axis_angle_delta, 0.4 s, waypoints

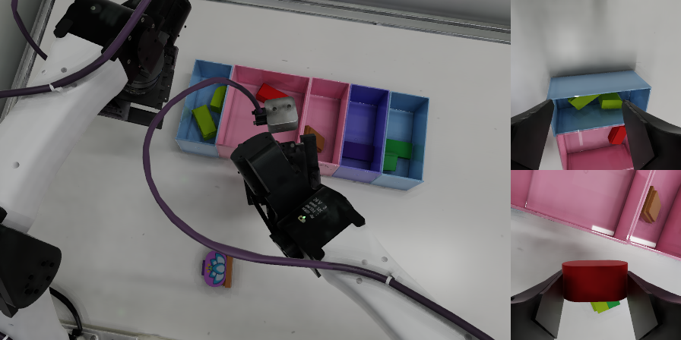R 350 5 105, 61 14 -78, 30 -95 7, 63. L 443 229 145, 19 35 -92, 98 -3 19, 76. Camera 187 21 746, 25 4 -97, 17 -99 0

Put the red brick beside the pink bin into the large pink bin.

right position: 10.6 5.6 2.8; rotation: 0.42 -0.29 0.86 13.8; gripper: 2.1
left rotation: 0.14 0.80 0.58 0.2; gripper: 7.6
